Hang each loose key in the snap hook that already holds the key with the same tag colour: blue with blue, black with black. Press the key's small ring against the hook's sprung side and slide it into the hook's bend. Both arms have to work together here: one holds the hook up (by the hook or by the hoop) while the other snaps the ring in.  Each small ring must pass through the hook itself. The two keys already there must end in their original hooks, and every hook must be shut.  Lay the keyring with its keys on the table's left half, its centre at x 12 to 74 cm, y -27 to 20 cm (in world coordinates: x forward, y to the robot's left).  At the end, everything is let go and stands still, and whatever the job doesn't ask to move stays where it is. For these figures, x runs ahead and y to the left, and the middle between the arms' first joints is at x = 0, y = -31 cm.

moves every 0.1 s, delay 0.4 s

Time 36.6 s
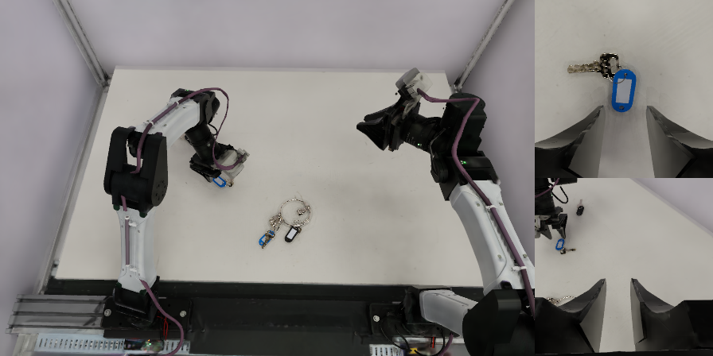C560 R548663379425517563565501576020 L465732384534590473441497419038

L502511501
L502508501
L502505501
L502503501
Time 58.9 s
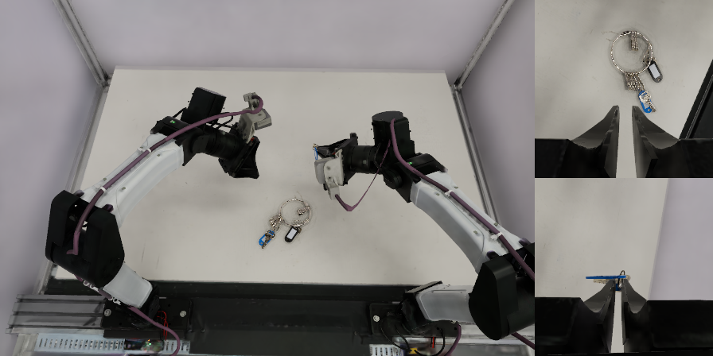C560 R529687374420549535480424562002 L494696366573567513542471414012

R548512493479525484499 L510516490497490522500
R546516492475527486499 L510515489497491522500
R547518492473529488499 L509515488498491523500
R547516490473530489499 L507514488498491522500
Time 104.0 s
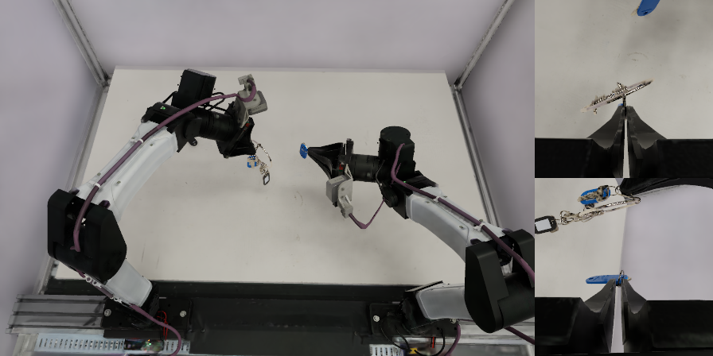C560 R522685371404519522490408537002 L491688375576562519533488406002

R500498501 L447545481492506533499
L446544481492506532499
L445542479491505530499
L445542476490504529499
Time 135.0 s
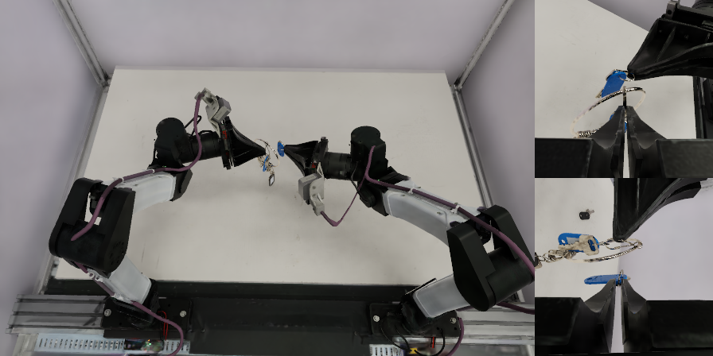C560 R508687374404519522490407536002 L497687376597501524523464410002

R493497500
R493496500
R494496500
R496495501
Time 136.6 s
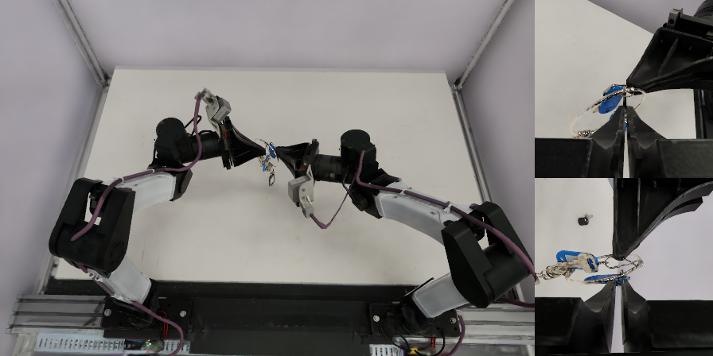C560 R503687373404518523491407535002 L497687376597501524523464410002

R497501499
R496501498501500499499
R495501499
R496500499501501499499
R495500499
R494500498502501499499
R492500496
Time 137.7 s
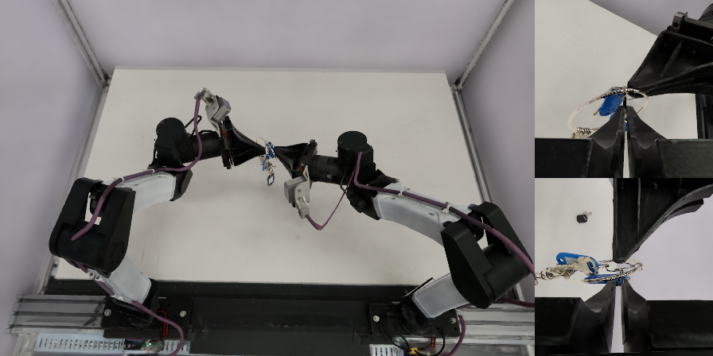C560 R502687373405519526491407535002 L497687377597501526524464410002

R495500496 L501499498
R496500496 L501499498
R496500496 L501499498
R497500497
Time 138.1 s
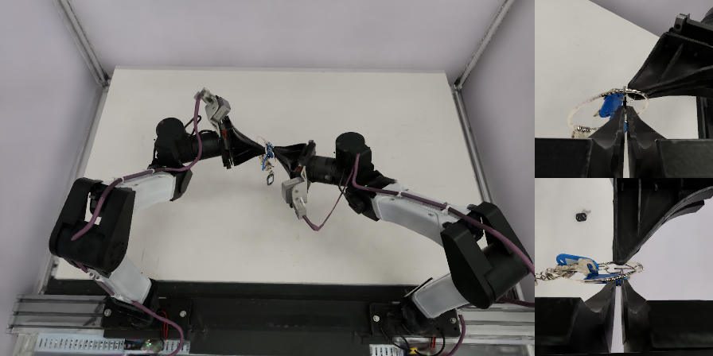C560 R502687373406519527491407534002 L497687377597501526524464410002

R497499497
R498499497
R498499497
R498501497
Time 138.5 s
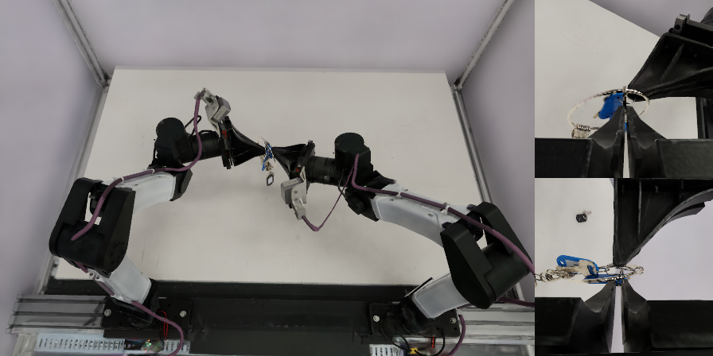C560 R501687373406519527491407534002 L497687377597501526524464410002

R498502497499498500499
R498503497
R498505496498498499499
R499506496498499499499
R499507496497499498499
R499508495497498498499
R500509495496498498499
R501510495496498498499
R502510496495498497499
R503511496495498497499
R503511496495498498499
R503510496495498498499 L501498499
R503510496495498498499 L501498499
R503510497495498498499 L501498500
R503510497495498498499 L501498500
R503509497495498498499 L501498500
R503509497496498498499 L501498500
R503506498497499499499
R504501501 L499498502
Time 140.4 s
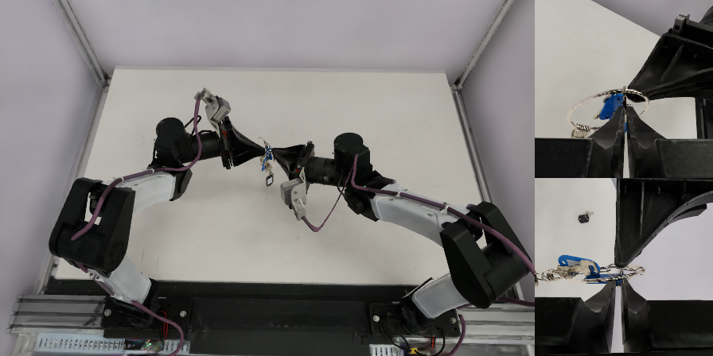C560 R501688373406520526490407535002 L497687376597501525524463410002

R503500501 L498498505
R503500500 L498498505
L498498505
L498498504
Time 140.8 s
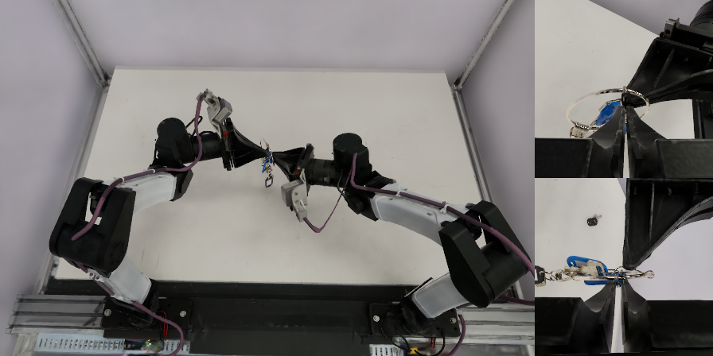C560 R501690372405522523488408538002 L498687375597501522521464409002

L498498504
L498498504
L498498503
L499498503
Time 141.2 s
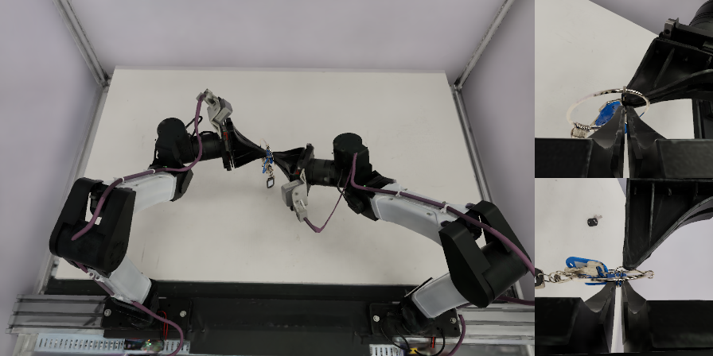C560 R501690371405522523488408538002 L498687375597501522521464409002

L500498502
L500499502
hold
hold
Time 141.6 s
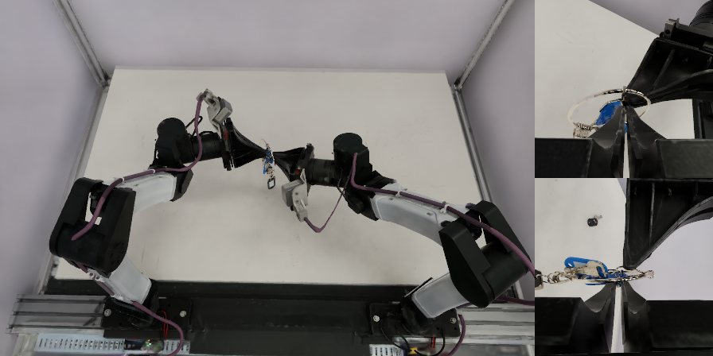C560 R501690371405522523488408538002 L498687375597501523522464409002

hold
hold
R500502500
R500502500
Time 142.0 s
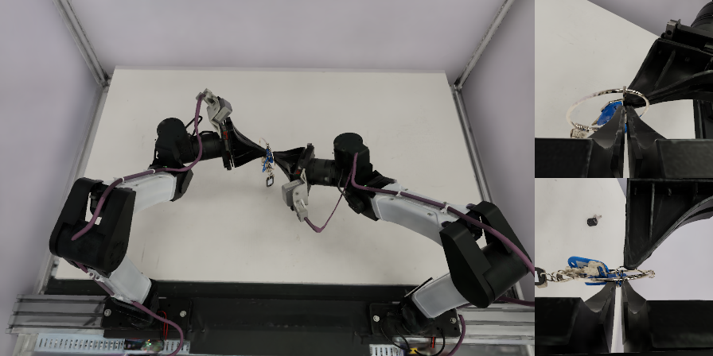C560 R501690371405522523488408538002 L498687375597501523522464409002

R500502500
R501502501
R501502501
R500502501
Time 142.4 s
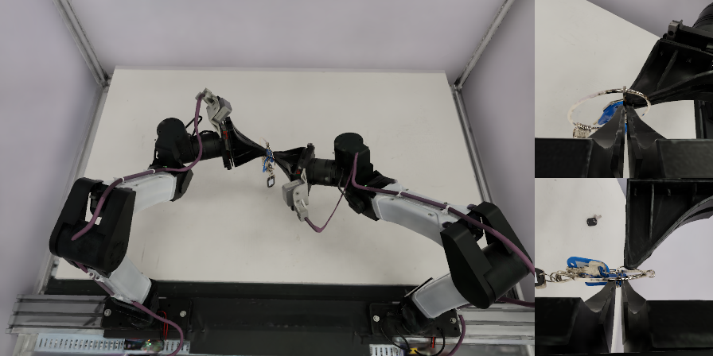C560 R501690371405522523488408538002 L498687376597501524523464410002

hold
hold
hold
hold
hold
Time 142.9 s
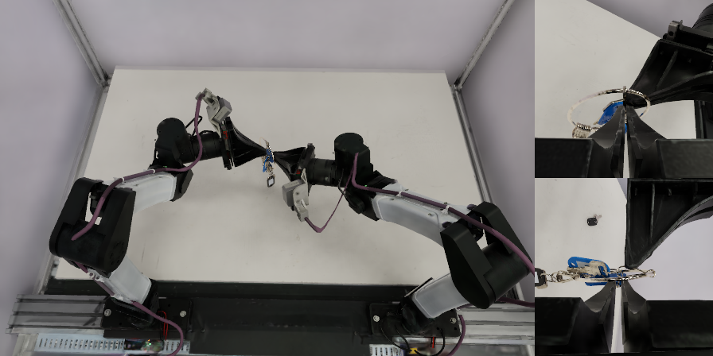C560 R501690371405522523488408538002 L498687376597501524523464410002

hold
R500502501499500500514
R500501501499500500510
R500502501499500500509
L500502499
L499503498
L499502498
R501499500 L500502498
R502497500 L500502499
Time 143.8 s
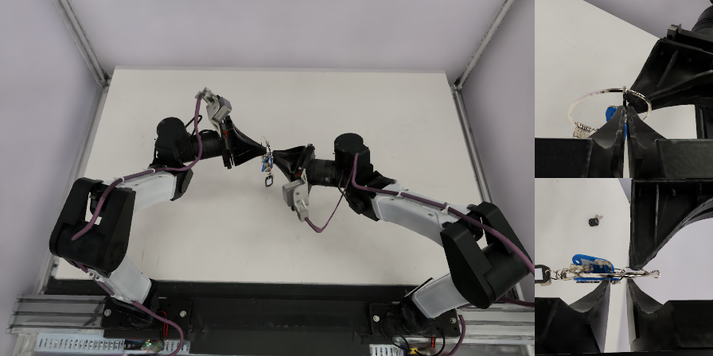C560 R501690371405522523488409539012 L498686376597500524523465409002

R504496499 L499502499
R507496499 L499502499
R512494498 L499502499
R517492497 L499502499
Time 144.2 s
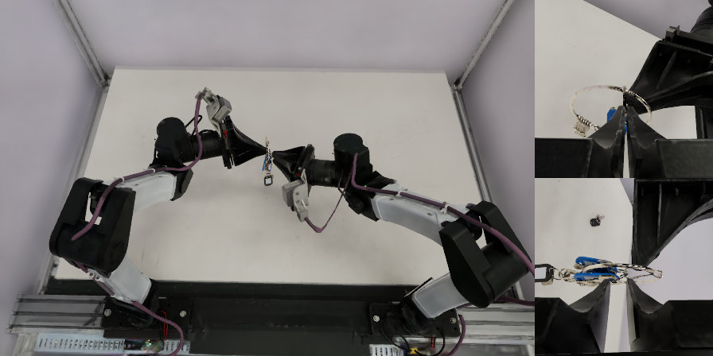C560 R501691371405523523487409539012 L498686376597500524523465409002

R523486495 L500502499
R527481492504500501500 L499502499
R528479491504500500500 L499502499
R527482491504499500500 L500502499
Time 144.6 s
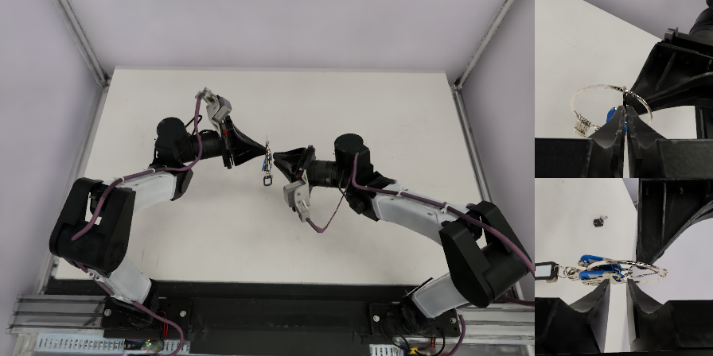C560 R503692371405524522487410541012 L498686376597500524523465409002

R523486491503499499500 L500502499
R516493493 L500502499
R513496493 L500502499
R511496493 L500502499
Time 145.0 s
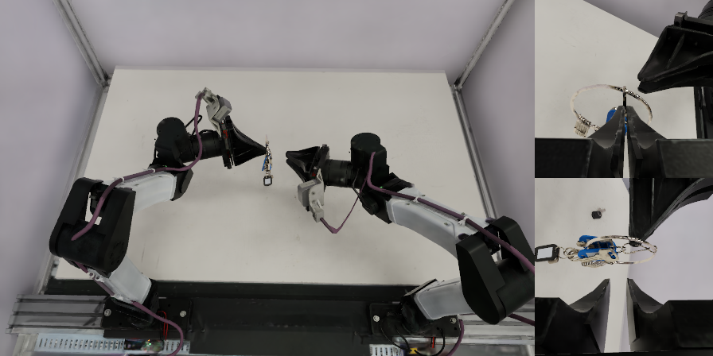C560 R510688370406523524489409541012 L498686376597500524523465409002

R513494494 L500502499
R513492495503499500500 L500502499
R512491495503499500500
R511492495503499500500
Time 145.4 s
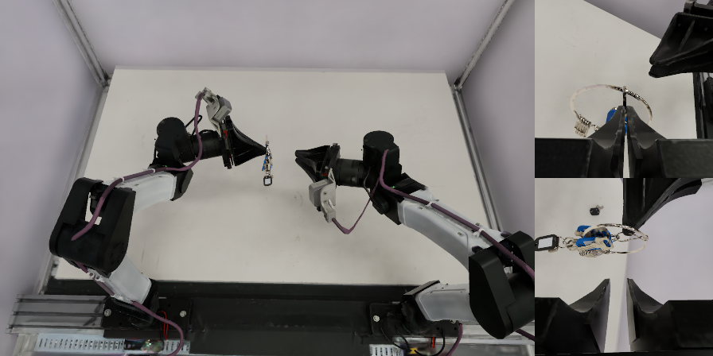C560 R514686368405523524488409540012 L498686376597500524523465409002

R511493495503499500500
R508494495503499500500
R506495496503499500500
R504496497
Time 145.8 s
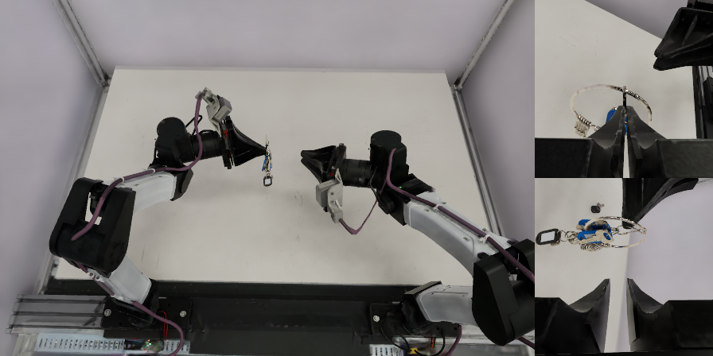C560 R518685368405523523488409541012 L498686376597501524523464409002

R503496498
R503496498503500499500
R503496498503500499500
R503496499
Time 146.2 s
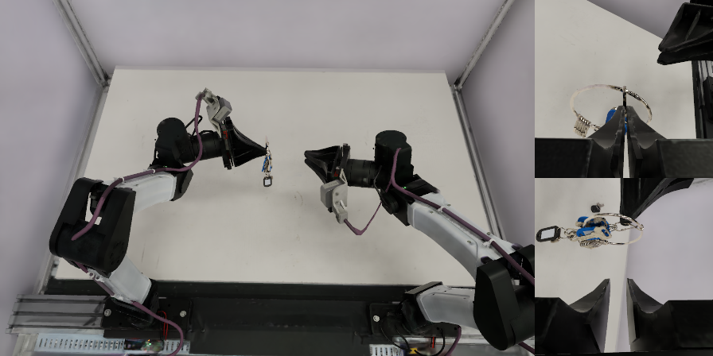C560 R519684367405523523488409541012 L498687376597501524523464410002

R503497500
R502499500
R500500500
hold
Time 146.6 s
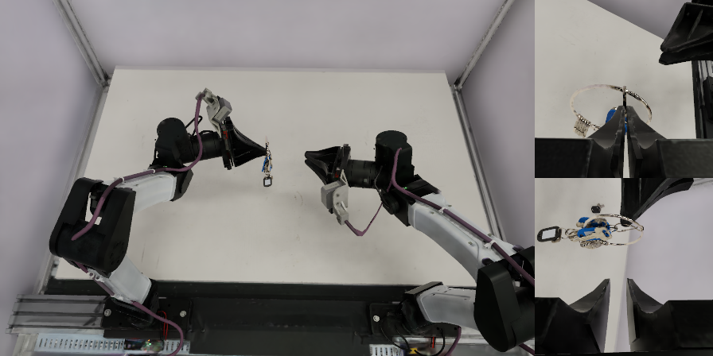C560 R519684366405523522488409540012 L498687376597501524523464410002

hold
R502498502493502504500 L498501489503506505499
R505498504486503507500 L497502478506511510499
R507497506479505510500 L496503468509517515499
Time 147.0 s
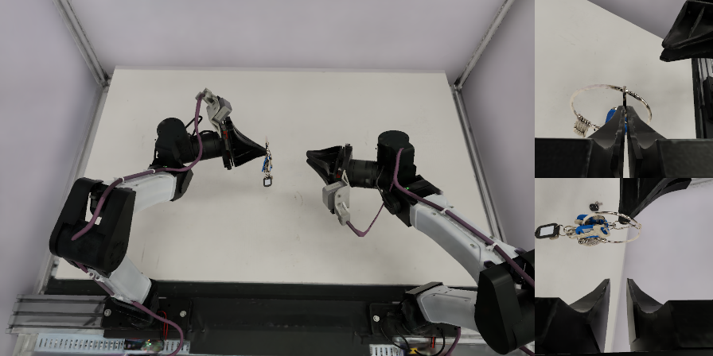C560 R520684366405523523487409538012 L498687376597501524523464410002

R508496507476506511500 L495501462512520517499
R506496507474506512500 L495502462513522519499
R505495508473506513500 L496503462512523519499
R505494509473506513500 L495506459511524520499
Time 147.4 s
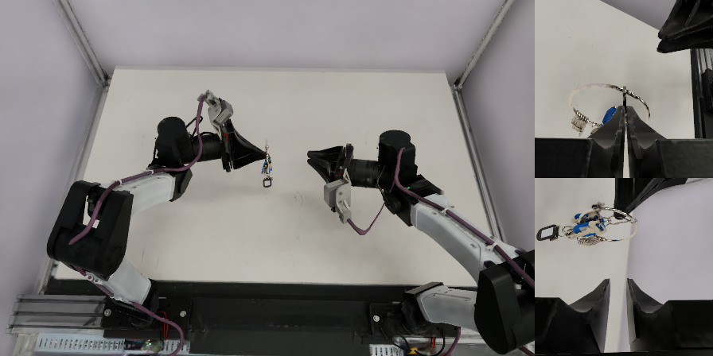C560 R521684366405523523489410542012 L497688374598504522522464409002

R506493510473506513500 L494509456509525520499
R506492511474506513500 L492510453508525520499
R505489511474506513500 L490509452508524520499
R505489512475506514500 L489510453508523520499
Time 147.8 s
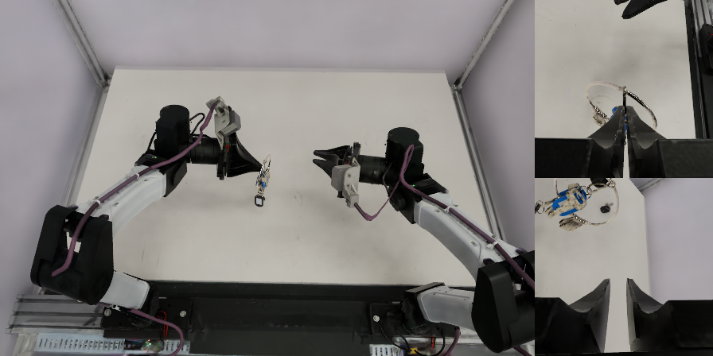C560 R524684368405519525500421562012 L496687365598519508512479403002

R505488511475506514500 L488511454508523520499
R506489512475506513500 L488510456508522520499
R506489512474506513500 L488508458508522520499
R505488512475506513500 L488508465508521520499
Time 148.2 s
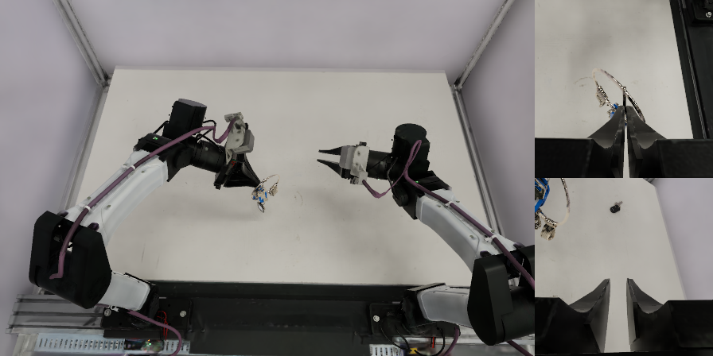C560 R527684369405516527514444581012 L495688353591540488491491401002

R506489512475507513500 L488508471509520520499
R506490511475507513500 L487512486509518520499
R506489512475507513500 L487518498508517521499
R504489511482505510500 L487524512508515521499
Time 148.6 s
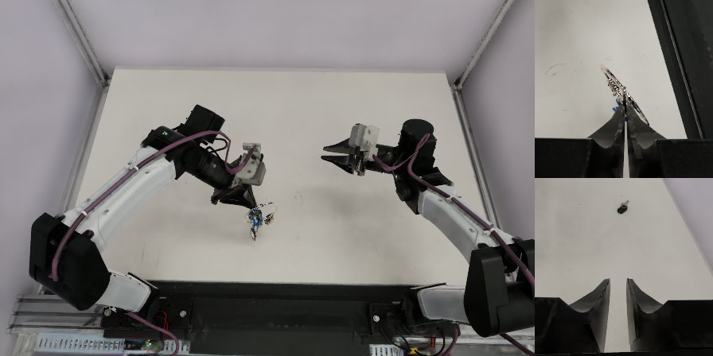C560 R529684371405513529523464590012 L493691342579556476474496404002

R501490509489503507500 L487527519509514521499
R499491507496501504500 L487527522510513519499
R499491507 L488526523510513518499
R499492508 L489526525510514517499
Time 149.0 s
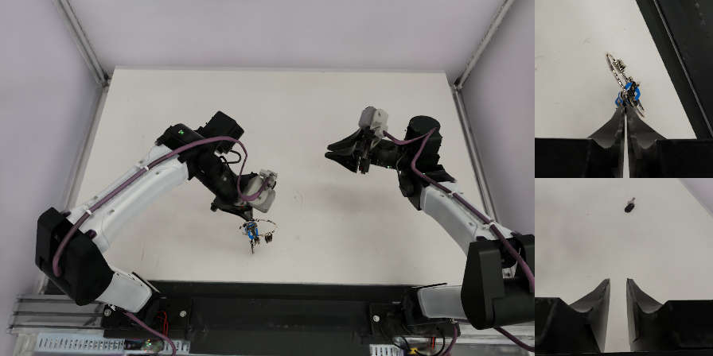C560 R532683373406510533533494594012 L491695336559575469455500411002

R499492509 L489528527510514517499
R500493508 L489528531510514515499
R500495505 L489527536510514514499
R501497502 L492518529508511509499
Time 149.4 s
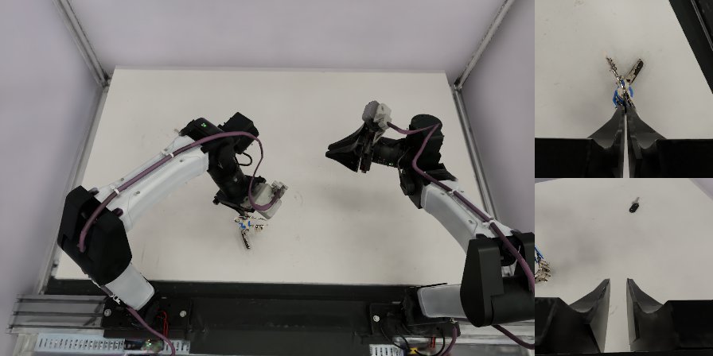C560 R532683373406510534534502594012 L488703342543586472447499416002

L493516531506509507499
L492513534504507505499
L490512540503505503499
L489514542501503502499
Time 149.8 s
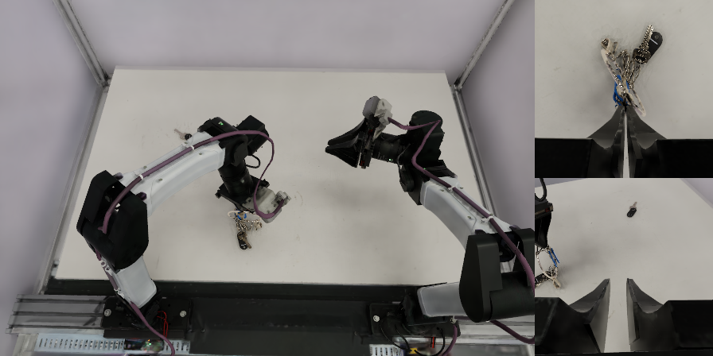C560 R532681375406508534534502594012 L485713351524594477436497423002

L489513540
L490512538
L490513537
L489513535
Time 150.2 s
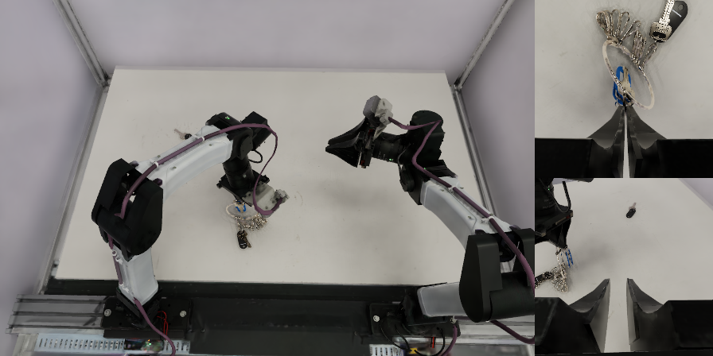C560 R532680375406508534534502594012 L483717359518596480432497427002

L488514534
L488515533497502500499
L488516532497502500499
L488517530497502501499
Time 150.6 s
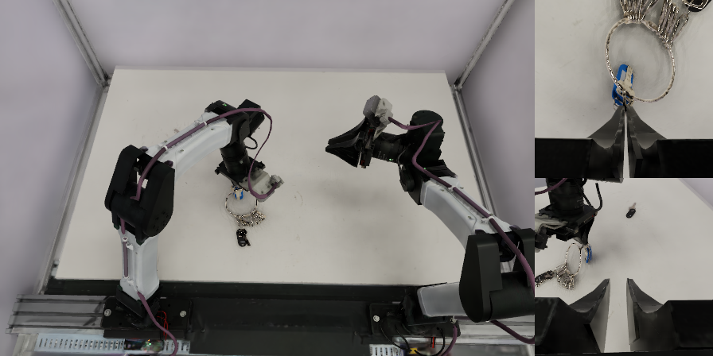C560 R532680375406508534534502594012 L481722372518597482431499427002

L489512518496502501499
L489510515496502501499
L489508513495501501499
L489508515495501501499
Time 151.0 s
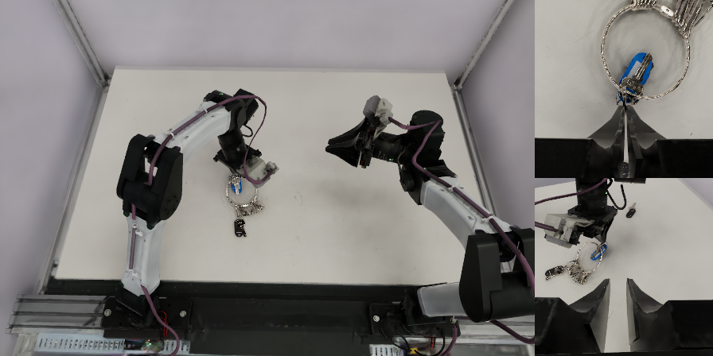C560 R532680375406508534534502594012 L479726384519597483431501427002

L490508510495500501499
L489508505494500502499
L490506502494501502499
L491505504495501501499
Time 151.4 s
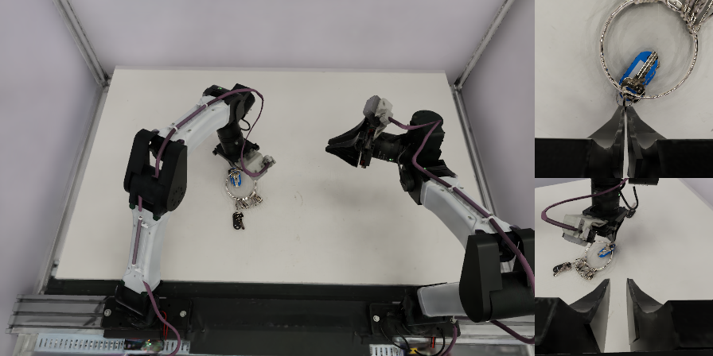C560 R532680375406508534534502594012 L478729391519597484430502428002

L490506504495500501499
L489507504495500502499
L490507504495500502499
L490507503495500502499
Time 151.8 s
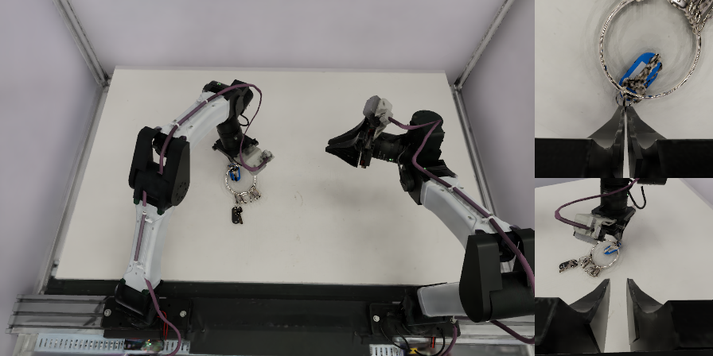C560 R532681375406508534534502594012 L477730395519597484430502428002

L490506500494500501499
L490504497494500501499
L491504496494500501499
L492504494494500501499
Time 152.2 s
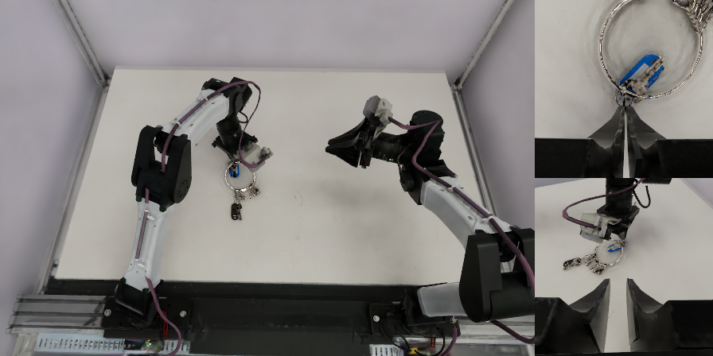C560 R532681375406508534534502594012 L476731398519597484430502429002

L493504494494500501499
L493504494494500501499
L494504494495500501499
L495503494496500501499
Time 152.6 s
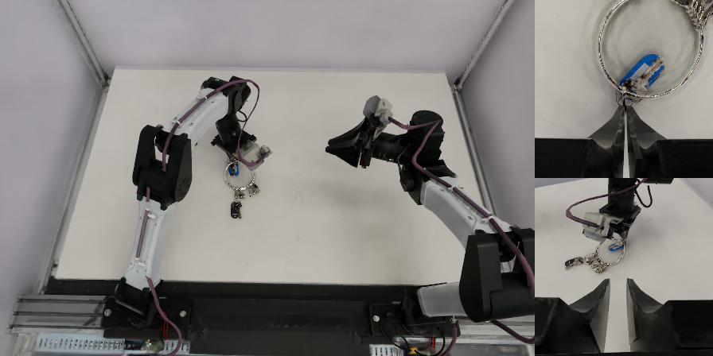C560 R532681375406508534534502594012 L476731399518597484430501429002

L498501495
L501500497
L502500499
L502500500
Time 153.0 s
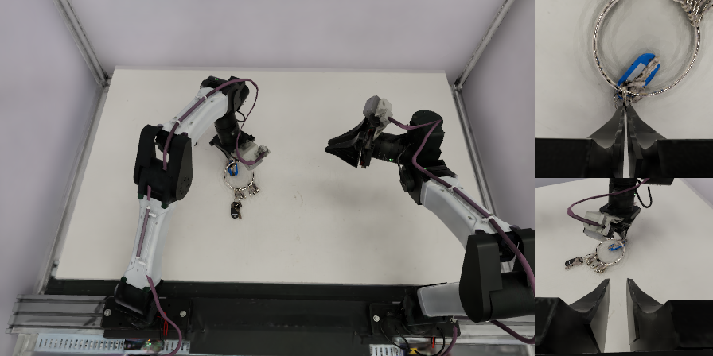C560 R532681375406508534534502594012 L474732399517597481430498429002

L502500501
L502500501
L502500501
L502500501
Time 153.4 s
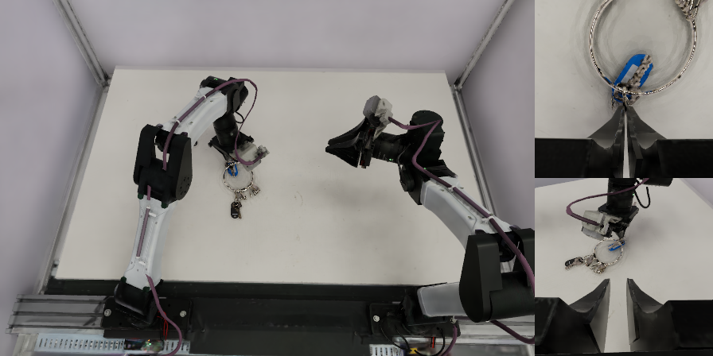C560 R532681375406508534534502594012 L473732398517596479430497429002

hold
L502499500
hold
hold
hold
hold
L501500500500500499538
L501500500500500499538
L501500500500500499531
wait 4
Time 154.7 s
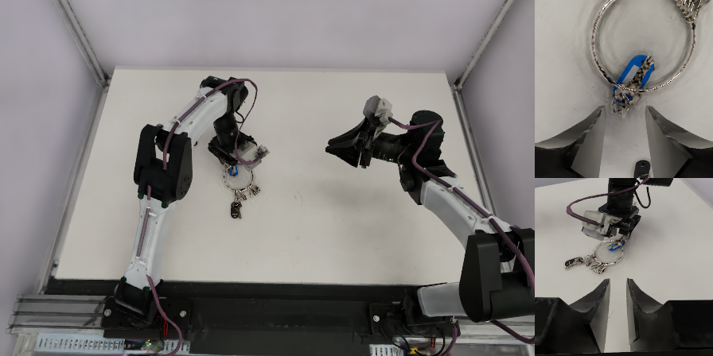C560 R532681375406508534534502594012 L474732397517596479430497429037

L499499501
L499498501
L499495502
L498493502
L497487503
L496483502
L492479502500496500500
L489478502499493500500
L485482502500484499500
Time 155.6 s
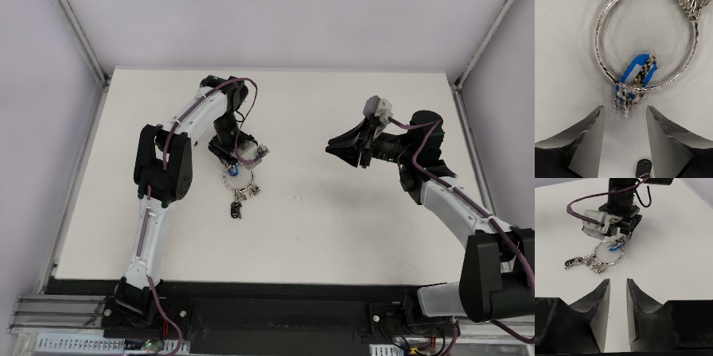C560 R532681375406508534534502594012 L474732398518596480430498429039

L484480505502476497500
L483483506504466495500
L484482508507460493500
L486481512510455492500
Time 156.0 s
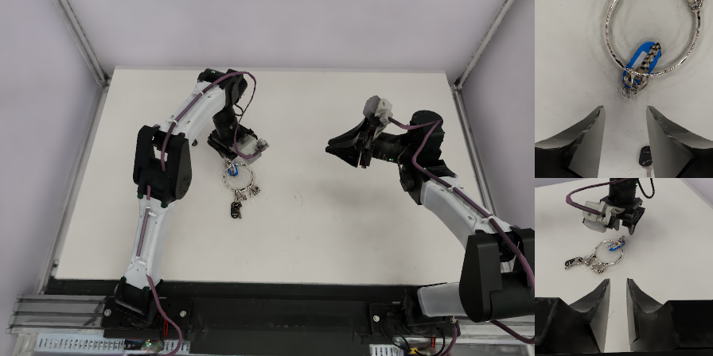C560 R532681375406508534534502594012 L474727400519596482431500428039

L488481518512453491500
L489483521513452490500
L489485522513452490500
L488486522513452490500
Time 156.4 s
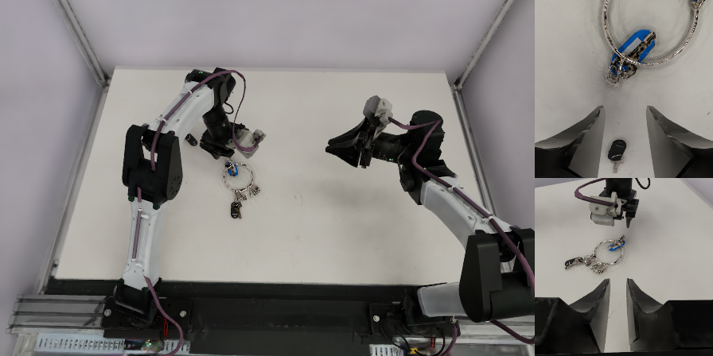C560 R532681375406508534534502594012 L468726399525596488453501412039

L487484524514451490500
L485483525515451491500
L483482526516450492500
L482481526516449492500
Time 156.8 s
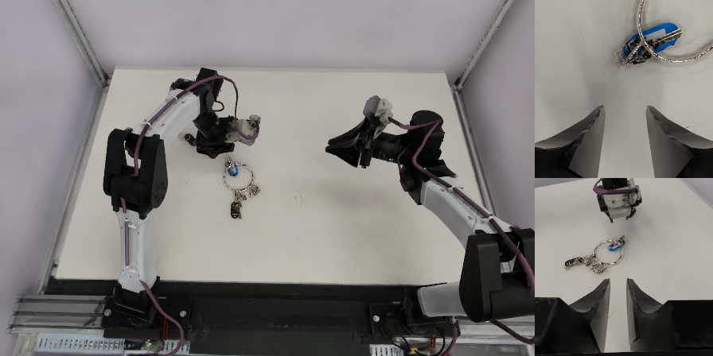C560 R532681375406508534534502594012 L464724401532595507492509401039

L481480527516449492500
L480480527516448492500
L479480526517448492500
L478480524517448492500
